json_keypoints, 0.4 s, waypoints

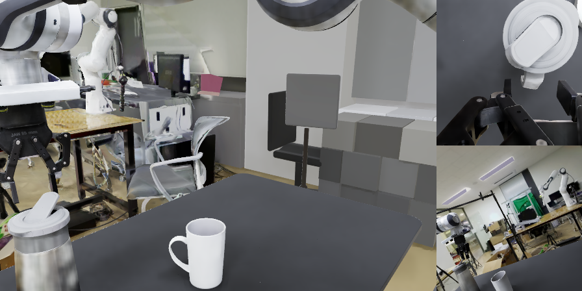R 675 299 253, -19 0 -98, 19 98 -3, 52. Camera 64 501 483, 66 -71 -25, -73 -68 0
{"arm": {"points": [697.4, 298.9, 370.9, 667.7, 264.2, 254.3, 681.6, 334.6, 251.9]}}

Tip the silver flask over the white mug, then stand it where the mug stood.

{"arm": {"points": [694.9, 295.6, 290.4, 659.4, 267.1, 173.7, 677.7, 336.8, 173.3]}}
